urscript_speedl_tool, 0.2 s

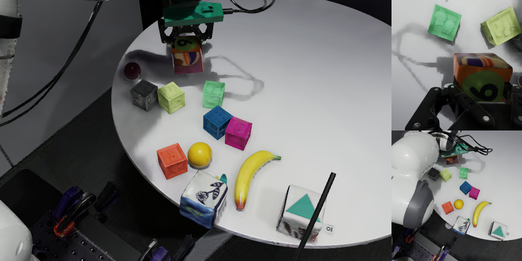R -24 639 817, 1 100 0, -99 0 -15, 68. Camera 754, 0 77 64, 100 0 0

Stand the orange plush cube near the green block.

speedl(in_tool([-0.008, 0.001, 0.060, -0.01, 0.02, -0.05]), a=5)
rq_move(176)
